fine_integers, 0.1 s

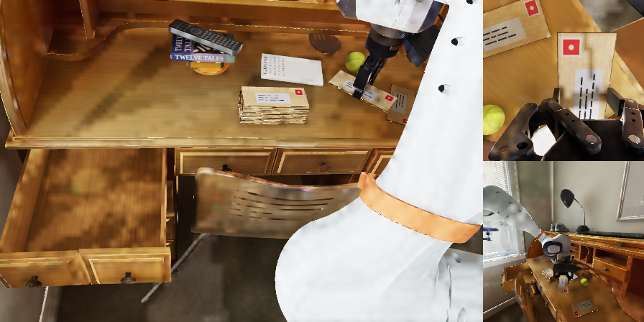R 556 -370 91, 0 0 -100, -58 81 0, 69. Camera -70 233 713, 58 -29 -76, -32 -94 11
55588,-37047,9145,9635,-29862,-34,6883

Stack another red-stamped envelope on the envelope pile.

56196,-33884,9355,11196,-29332,49,4004
